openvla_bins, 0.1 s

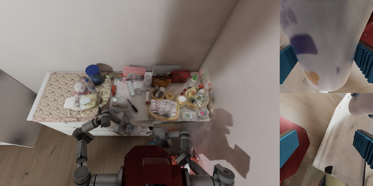R 73 340 1015, -69 30 66, -33 -94 8, 74. L -75 291 1062, 46 55 69, -28 83 -48, 64. Camera 1128, -2 -48 -88

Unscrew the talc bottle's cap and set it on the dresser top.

119 115 118 131 129 134 255 128 128 128 128 128 128 83
